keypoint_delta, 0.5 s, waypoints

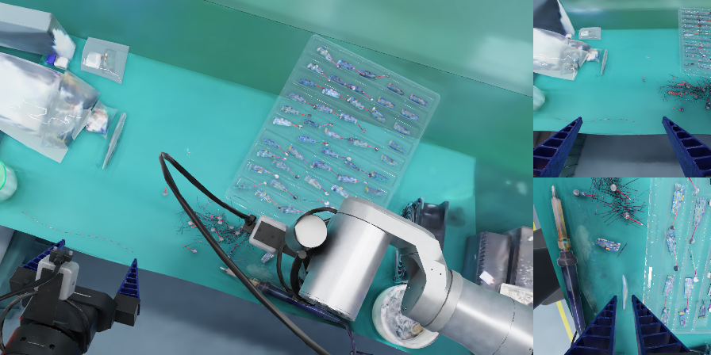R 71 994 70, -13 99 6, 43 0 90, 21. L -236 928 75, 19 59 79, 97 2 -26, 103. Camera 1016, 0 98 20, 100 0 0

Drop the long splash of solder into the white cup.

R500511500502500505498500497
